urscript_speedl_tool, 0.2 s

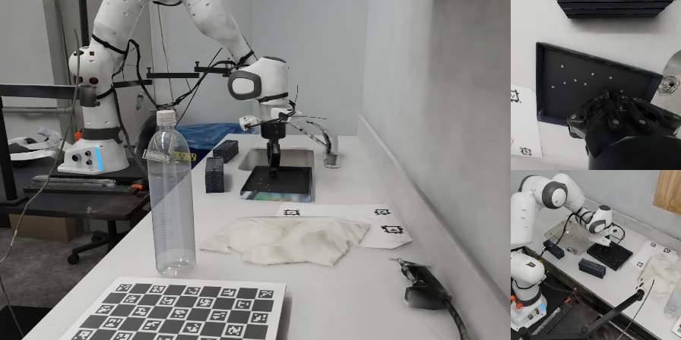R 51 361 1201, -1 100 -1, -8 1 100, 17. Camera 387, 0 28 96, 100 1 0

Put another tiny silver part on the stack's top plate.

speedl(in_tool([0.002, -0.002, 0.002, 0.00, 0.00, 0.00]), a=5)
rq_move(204)
